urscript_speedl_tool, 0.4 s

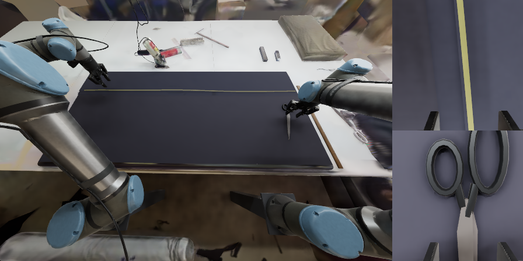R 591 586 385, 1 100 -1, 94 -1 -33, 56. L -621 547 623, 0 100 0, 9 0 100, 56. Camera 650, -1 91 43, 100 1 0

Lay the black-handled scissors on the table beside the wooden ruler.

speedl(in_tool([0.000, 0.000, 0.041, 0.00, 0.00, 0.00]), a=5) # right
rq_move(94) # right
speedl(in_tool([0.000, 0.000, 0.000, 0.00, 0.00, 0.00]), a=5) # left
rq_move(95) # left
